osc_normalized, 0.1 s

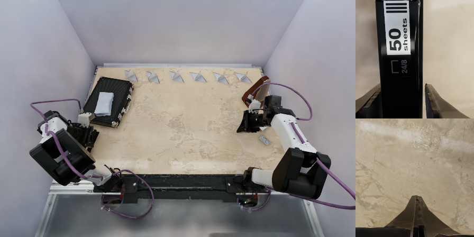R 245 -285 93, 34 39 -85, 10 -92 -38, 0. L 185 465 52, 25 -13 -96, -19 -98 8, 34. Camera -106 21 856, 48 0 -88, 0 -100 0

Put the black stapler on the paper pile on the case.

[0.000, 0.000, 0.000, 0.000, 0.000, 0.000, 1.00, 0.016, 0.016, 0.083, 0.019, -0.017, -0.007, 0.80]
